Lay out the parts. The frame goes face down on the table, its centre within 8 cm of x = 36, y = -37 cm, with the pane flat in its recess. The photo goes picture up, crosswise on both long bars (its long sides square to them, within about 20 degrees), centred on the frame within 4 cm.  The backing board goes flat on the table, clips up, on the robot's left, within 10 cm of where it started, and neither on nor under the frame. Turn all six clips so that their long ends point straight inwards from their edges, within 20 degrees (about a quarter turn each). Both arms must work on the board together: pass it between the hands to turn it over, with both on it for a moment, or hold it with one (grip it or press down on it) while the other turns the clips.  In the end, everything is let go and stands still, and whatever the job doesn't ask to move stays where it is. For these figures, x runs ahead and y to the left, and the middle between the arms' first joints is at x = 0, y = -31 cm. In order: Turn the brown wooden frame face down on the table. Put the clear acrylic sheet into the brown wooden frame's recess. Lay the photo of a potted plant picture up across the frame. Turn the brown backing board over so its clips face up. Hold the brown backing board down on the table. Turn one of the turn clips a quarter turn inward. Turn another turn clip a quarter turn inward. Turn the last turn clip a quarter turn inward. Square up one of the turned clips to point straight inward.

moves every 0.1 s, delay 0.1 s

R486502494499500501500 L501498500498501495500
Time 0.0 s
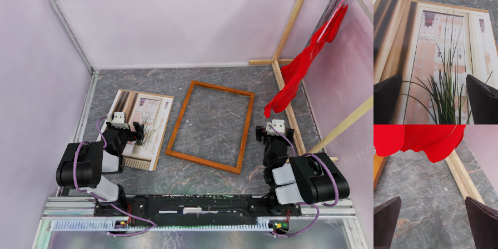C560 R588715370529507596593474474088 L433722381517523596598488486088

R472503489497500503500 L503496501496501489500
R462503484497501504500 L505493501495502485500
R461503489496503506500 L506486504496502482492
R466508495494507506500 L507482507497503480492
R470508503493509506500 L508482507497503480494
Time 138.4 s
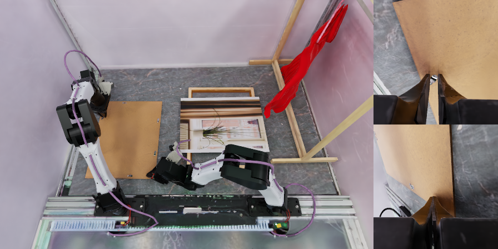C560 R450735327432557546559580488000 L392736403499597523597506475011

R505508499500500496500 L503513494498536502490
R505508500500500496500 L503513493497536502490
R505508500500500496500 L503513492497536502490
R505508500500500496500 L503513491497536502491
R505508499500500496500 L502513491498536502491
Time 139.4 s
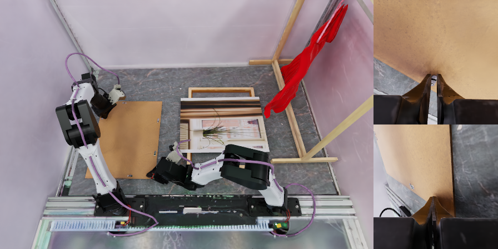C560 R450735327432557546559580488000 L395736399514598517552508415009

R505508499500500496500 L499513491498536501492
R505508499500500496500 L498513491499536501492
R505508499500500496500 L498513492499535500492
R505508500500500496500 L497512492499535500492
R505508500500500496500 L497512492499535499492
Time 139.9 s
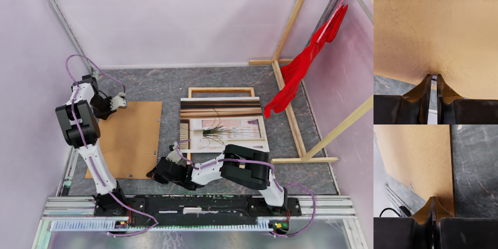C560 R450735327432557546559580488000 L395736397517598511521507403009

R505508500500500496500 L497510494500527499492
R505508499500500496500 L497507497500518498492
R505508499500500496500 L496504499500510498514
R505508499500500496500 L496500500500506498514
R505508500500500496500 L496491500500504498517
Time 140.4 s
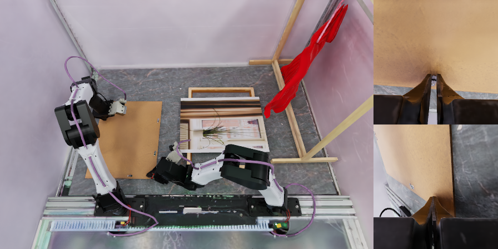C560 R450735327432557546559580488000 L395736395518598507497508400014

R505508500500500496500 L496483497499503498506
R505508500500500496500 L497470497498502498500
R505508499500500496500 L499458497
R505508500500500496500 L513463504499503498500
R505508499500500496500 L528473507498504498500
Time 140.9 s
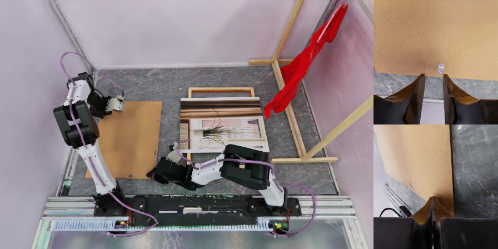C560 R450735327432557546559580488000 L393728398518598509496510401025

R505508500500500496500 L534484506497504498500
R505508499500500496500 L543488511497505498500
R505508500500500496500 L546490514497504498500
R505508499500500496500 L538491513497502498500
R505508500500500496500 L535494517497502498500
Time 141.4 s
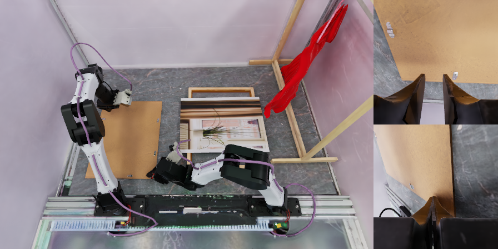C560 R450735327432557546559580488000 L406725404519598507489509401025

R505508499500500496500 L532496521497502498500
R505508500500500496500 L524498517497502498500
R505508499500500496500 L519503518498503498500
R505508500500500496500 L514505515497503498500
R505508499500500496500 L509504519499503499500
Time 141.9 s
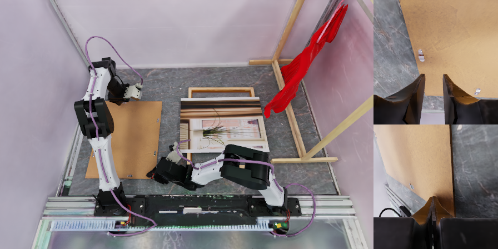C560 R450735327432557546559580488000 L414727414519598507486510401025

R505508500500500496500 L509504517499504499500
R505508499500500496500 L510507505497504498500
R505508500500500496500 L509506497496503498500
R505508499500500496500 L508505493496503498500
R505508500500500496500 L507503494497502498500
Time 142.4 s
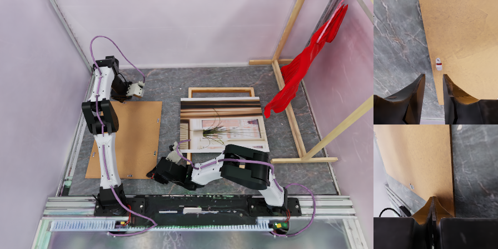C560 R450735327432557546559580488000 L415731420519598507485510402025

R505508499500500496500 L507503495497502498500
R505508500500500496500 L507506495497502498500
R505508500500500496500 L507509495497502498500
R505508500500500496500 L507509495498502498500
R505508499500500496500 L507508495498502499500
R505508499500500496500 L506503497
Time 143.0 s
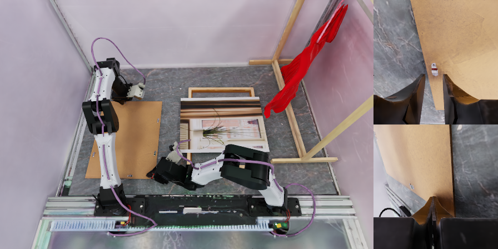C560 R450735327432557546559580488000 L415736418520598503485506401025

R505508499500500496500 L506495501
R505508500500500496500 L506495501
R505508500500500496500 L506495501
R505508500500500496500 L506495501
R505508499500500496500 L506495501
R505508499500500496500 L506495501
R505508499500500496500 L506495501
R505508500500500496500 L505500501
R505508500500500496500 L503505502
R505508500500500496500 L504508502
R505508499500500496500 L504510501
R505508499500500496500 L504510502501502498488
R505508499500500496500 L504510502500502498488
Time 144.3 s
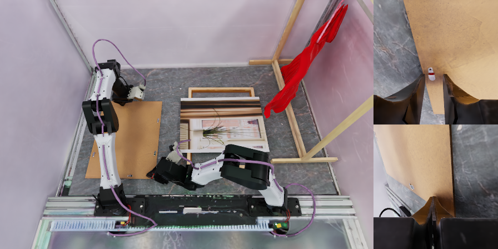C560 R450735328432557546559580488000 L415736418519598503485506401024

R505508500500500496500 L504509503500502498485
R505508500500500496500 L504508503500502498494
R505508500500500496500 L505506503500494498494
R505508499500500496500 L505505502499485498500
R505507499500500496500 L505505502499478497500
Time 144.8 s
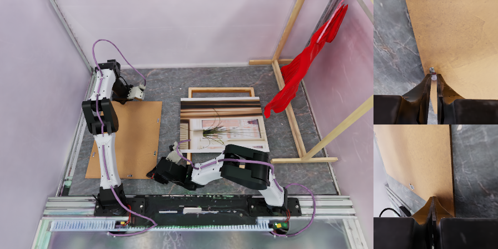C560 R450735328432557546559580488000 L415736418519598504487507401009

R505508499500500496500 L505505502500473497500
R505508500500500496500 L505505502500471498500
R505508500500500496500 L505505502500469498500
R505508500500500496500 L505505503500469498500
R505508499500500496500 L504505503500469498500
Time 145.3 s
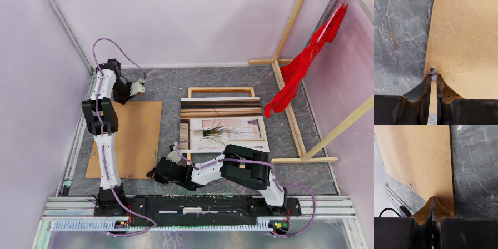C560 R450735328432557546559580488000 L415736418517598510521506402008

R505508499500500496500 L504505504501469498500
R505508499500500496500 L504505504501469498500
R505508500500500496500 L504505505502469499500
R505508500500500496500 L504505505502468499500
R505508500500500496500 L503505506502468499500
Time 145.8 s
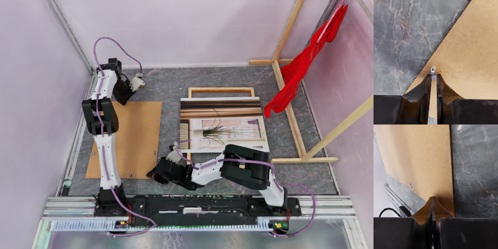C560 R450735328432557546559580488000 L416736419512598515555506416008

R505508499500500496500 L503505506502468499500
R505508499500500496500 L502505506502469499500
R505508499500500496500 L502505507502469499500
R505508500500500496500 L502505507502469499500
R505508500500500496500 L501505507502468499500
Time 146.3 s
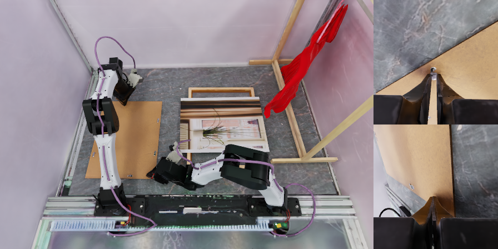C560 R450735328432557546559580488000 L416736419507598517579506438008

R505508500500500496500 L501505508502468500500
R505508499500500496500 L500505508502468500500
R505508499500500496500 L500505508502468500500
R505508500500500496500 L500505508503468500500
R505508500500500496500 L500505508503468500500
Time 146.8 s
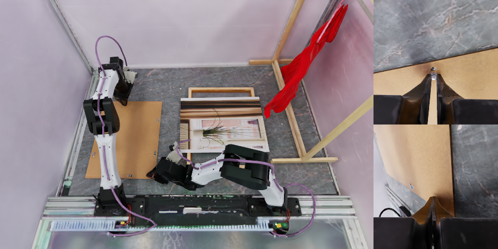C560 R450735328432557546559580488000 L416736420500598518595505471008

R505508500500500496500 L499505509502468500500
R505508499500500496500 L499504509502477501500
R505508499500500496500 L499503509502485501500
R505508499500500496500 L499501509503492502514
R505508500500500496500 L498500509503496502514
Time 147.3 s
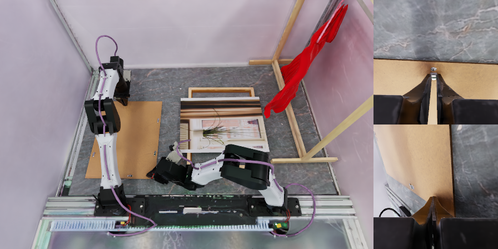C560 R450735328432557546559580488000 L416736420495598517600505499010

R505508500500500496500 L498491509503498502516
R505508500500500496500 L501482508503499500505
R505508499500500496500 L502470507505499500500
R505508499500500496500 L503458502506500500500
R505508499500500496500 L517463493503500499500
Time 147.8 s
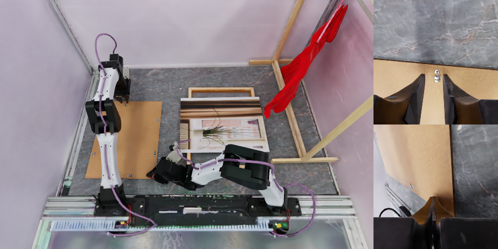C560 R450735328432557546559580488000 L415734422492598519600507502025

R505508500500500496500 L531464488501501498500
R505508500500500496500 L540463486501502497500
R505508500500500496500 L548464483501503496500
R505508499500500496500 L549466482502502496500
R505508499500500496500 L544468482503501496500
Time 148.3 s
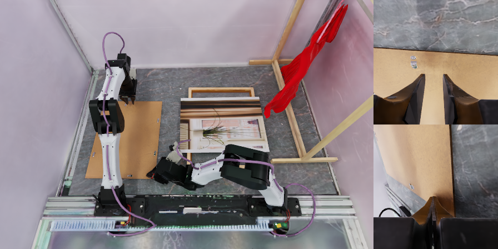C560 R450735328432557546559580488000 L426732418494599515600506499025

R505508499500500496500 L544469484505500495500
R505508500500500496500 L545470487507500495500
R505508500500500496500 L544471489508500494500
R505508500500500496500 L544475487508501493500
R505508500500500496500 L543479484508502492500
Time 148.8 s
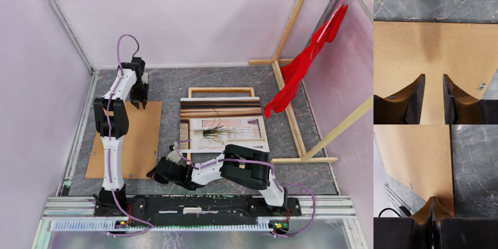C560 R450735328432557546559580488000 L442730408497599512600504497025

R505508500500500496500 L539481483508501492500
R505508499500500496500 L537483483508502492500
R505507499500500496500 L534484486509502492500
R505508499500500496500 L531485488508502492500
R505508500500500496500 L527485491508501492500
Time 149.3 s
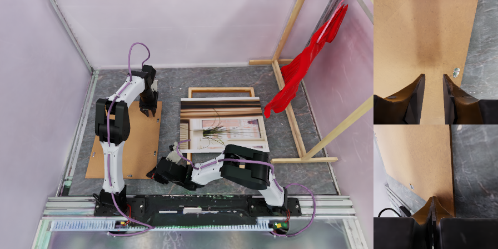C560 R450735328432557546559580488000 L453733397501599511600499494025

R505508500500500496500 L521483497508501493500
R505508500500500496500 L515486502507500494500
R505508499500500496500 L511488506507500495500
R505508499500500496500 L509490507507500495500
R505508499500500496500 L508492505506501496500
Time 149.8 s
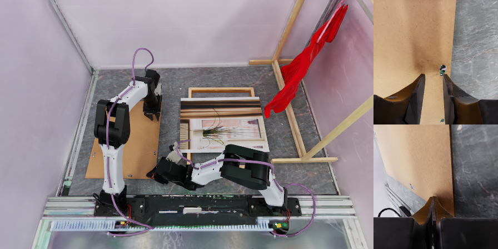C560 R450735328432557546559580488000 L457735396504599514600497494025

R505508500500500496500 L508489504505501496500
R505508500500500496500 L508488505505501496500
R505508500500500496500 L508491505505501496500
R505508499500500496500 L508494505505501496500
R505508499500500496500 L508495506505501496500
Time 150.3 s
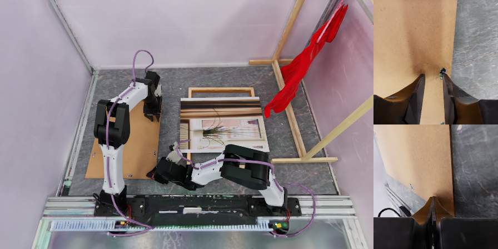C560 R450735328432557546559580488000 L457736395505599514600496494025

R505508499500500496500 L508495506505501496500
R505508500500500496500 L508495506504501497500
R505508500500500496500 L508495505504501497500
R505508500500500496500 L508494506504501497500
R505508499500500496500 L508494505504501497500
R505508499500500496500 L508495505504501497500
R505508500500500496500 L508495505504501497500
R505508500500500496500 L508494506504501497500
R505508500500500496500 L508499505504501497500
R505508499500500496500 L508503505504501497500
R505508499500500496500 L507505505504501497500
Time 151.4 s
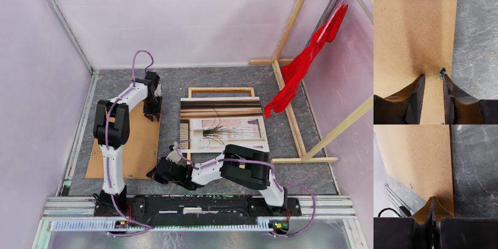C560 R450735328432557546559580488000 L457736395505599515600496494025

R505508499500500496500 L507507505504501497500
R505508500500500496500 L508507505503501497488
R505508500500500496500 L508507505503501497488
R505508500500500496500 L508507505502501497486
R505508499500500496500 L504506505502500499494
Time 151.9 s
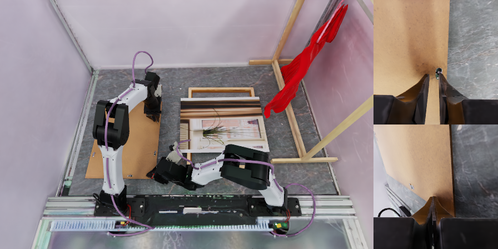C560 R450735328432557546559580488000 L458736395508598516600493493013

R505508499500500496500 L502505505502492499495
R505508499500500496500 L499504505502484500500
R505508500500500496500 L497504505502477501500
R505508500500500496500 L495504505502473501500
R505508500500500496500 L494504505503471501500
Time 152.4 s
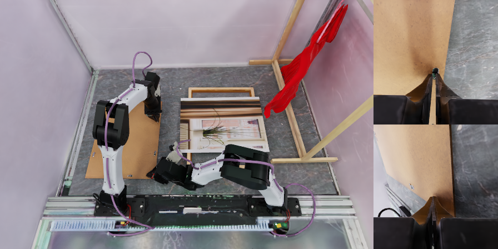C560 R450735328432557546559580488000 L458736395507598517600492505006

R505508499500500496500 L494504504503470501500
R505508499500500496500 L494504504503470500500
R505508499500500496500 L494505503502469500500
R505508500500500496500 L493505503502469500500
R505508500500500496500 L494505502502469500500
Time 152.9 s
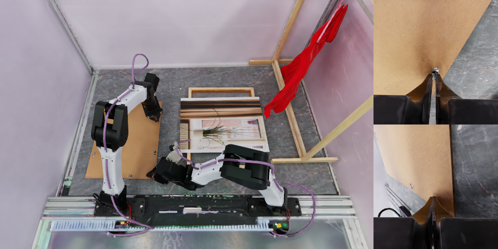C560 R450735328432557546559580488000 L457736395500598518593493536005

R505508500500500496500 L493505502501468501500
R505508499500500496500 L492505501501468501500
R505508499500500496500 L492504501501468501500
R505508500500500496500 L492504500501468501500
R505508500500500496500 L492505499501467501500
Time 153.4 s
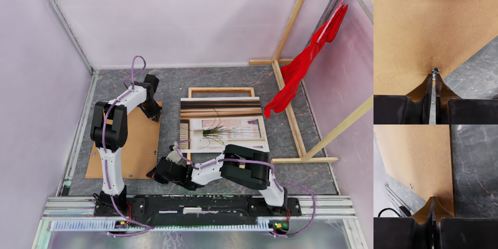C560 R450735328432557546559580488000 L456736395494598517576494565005

R505508500500500496500 L491505499501467501500
R505508499500500496500 L491505498501467502500
R505508499500500496500 L491504498501468502500
R505508499500500496500 L491505497501468502500
R505508500500500496500 L491505496501468503500
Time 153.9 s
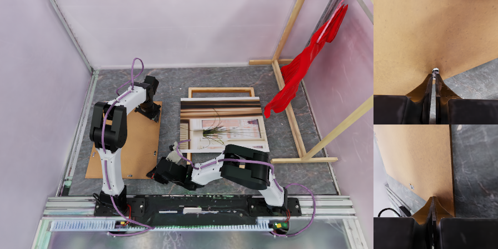C560 R450735328432557546559580488000 L455736394490599513549493587005

R505508500500500496500 L491505496500468503500
R505508500500500496500 L491504496500467504500
R505508499500500496500 L490504495500468504500
R505508499500500496500 L490504494499468505500
R505508499500500496500 L490504495499476506500
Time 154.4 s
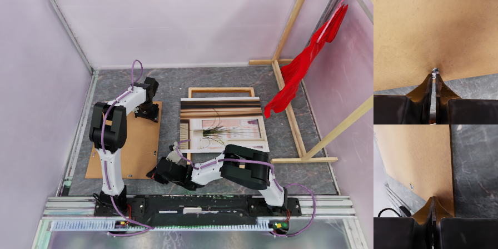C560 R450735328432557546559580488000 L454736393487599508512493599005

R505508500500500496500 L490503495499484506500
R505508500500500496500 L490502496499491506516
R505508500500500496500 L490501497499495506516
R505508499500500496500 L490492498500497506517
R505508499500500496500 L491482501501498505506
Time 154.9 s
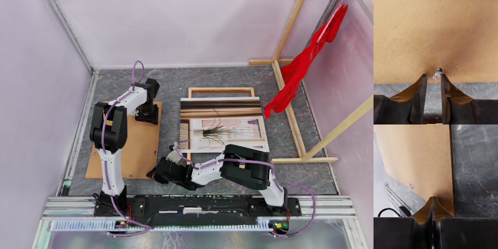C560 R450735328432557546559580488000 L453736392485599505500495600021

R505508499500500496500 L493469499500499504500
R505508500500500496500 L494457501501499503500
R505508500500500496500 L483459495499507503500
R505508500500500496500 L471467485497515502500
R505508499500500496500 L460475475495523502500
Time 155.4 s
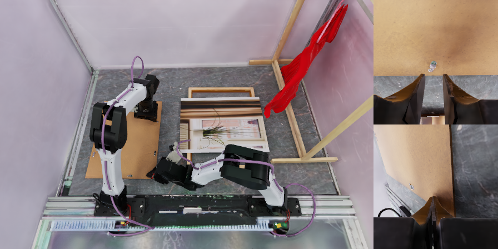C560 R450735328432557546559580488000 L452731393483598506501494600025

R505508499500500496500 L453478472495528502500
R505508499500500496500 L454480471494531501500
R505508500500500496500 L459482474495533500500
R505508500500500496500 L462484475495534499500
R505508500500500496500 L462485475495535498500
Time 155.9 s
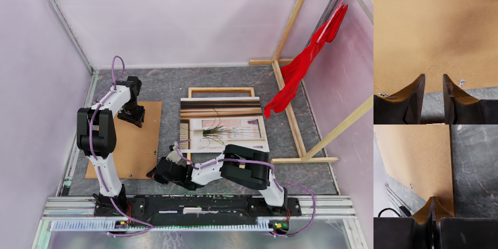C560 R450735328432557546559580488000 L436728384483598501527504596025

R505508500500500496500 L462486476496535498500
R505508499500500496500 L462486477497535498500
R505508499500500496500 L462487477497535498500
R505508499500500496500 L462488477498536498500
R505508500500500496500 L462489478498536498500
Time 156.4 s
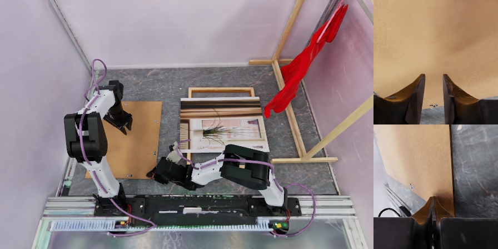C560 R450735328432557546559580488000 L422728375486599498558510581025

R505508500500500496500 L461490477498536498500
R505508500500500496500 L461491479499536498500
R505508499500500496500 L461492479499535498500
R505508499500500496500 L461494479499535498500
R505508499500500496500 L461494480500536497500
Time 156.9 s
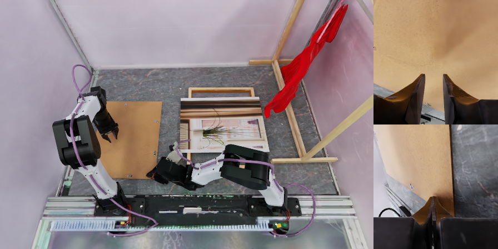C560 R450735328432557546559580488000 L406729365488599496584512553025

R505508500500500496500 L461495480500536497500
R505508500500500496500 L461495481500536497500
R505508500500500496500 L472492488502528498500
R505508499500500496500 L475492490502526499500
R505508499500500496500 L479492492502524499500
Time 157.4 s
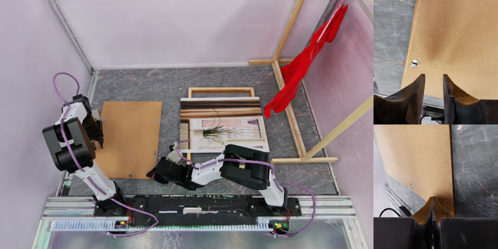C560 R450735328432557546559580488000 L394731357491600495597509523025

R505508500500500496500 L479493491502523498500
R505508500500500496500 L482492493502518499500
R505508500500500496500 L489497496503513499500
R505508499500500496500 L496500500503509499500
R505508499500500496500 L499503501503506499500
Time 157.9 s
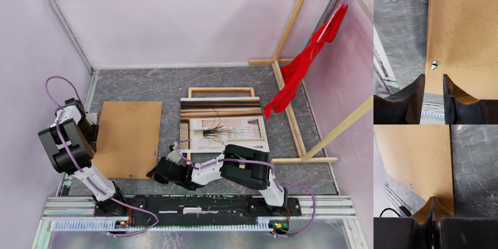C560 R450735328432557546559580488000 L388732354492600495599508507025

R505508499500500496500 L499502502503504499500
R505508500500500496500 L499501503503503499500
R505508500500500496500 L499502502503502499500
R505508500500500496500 L500503502503502499500
R505508499500500496500 L500506501502502499500
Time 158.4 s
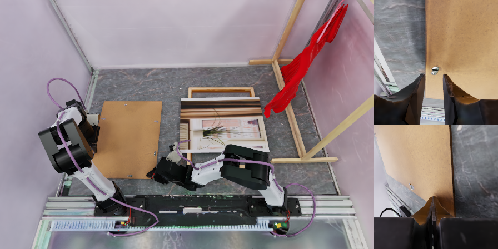C560 R450735328432557546559580488000 L388734354491600497600509504025

R505508499500500496500 L500505501
R505508499500500496500 L500502501
R505508500500500496500
R505508500500500496500
R505508500500500496500
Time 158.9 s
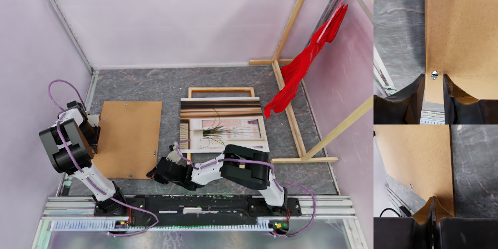C560 R450735328432557546559580488000 L388736354491600499599509505025

R505508499500500496500
R505508499500500496500
R505508499500500496500
R505508500500500496500
R505508500500500496500
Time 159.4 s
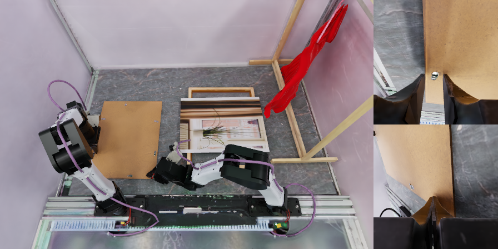C560 R450735328432557546559580488000 L388736354492600499600508503025

R505508500500500496500
R505508499500500496500
R505508499500500496500 L502503497499505500500
R505508499500500496500 L503506495499510500500
R505508500500500496500 L503509495500510500500
R505508500500500496500 L501509500501507500500
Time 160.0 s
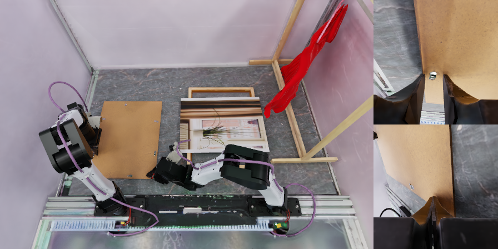C560 R450735328432557546559580488000 L389737353493600498600507499025

R505508500500500496500 L501512500501504501500
R505508499500500496500 L501515499
R505508499500500496500 L501515499500502500488
R505508499500500496500 L501515499499502500488
R505508500500500496500 L500514499499502500486
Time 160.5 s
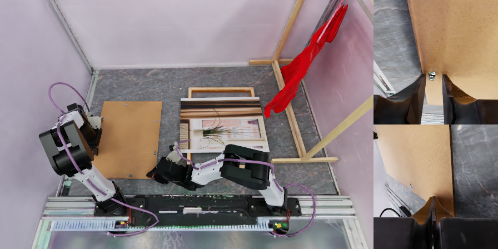C560 R450735328432557546559580488000 L389737353494600501600506495020

R505508500500500496500 L497511500498501502493
R505508500500500496500 L499509500498509501493
R505508499500500496500 L502507499498517501500
R505508499500500496500 L504507498498524501500
R505508500500500496500 L505507497498529501500
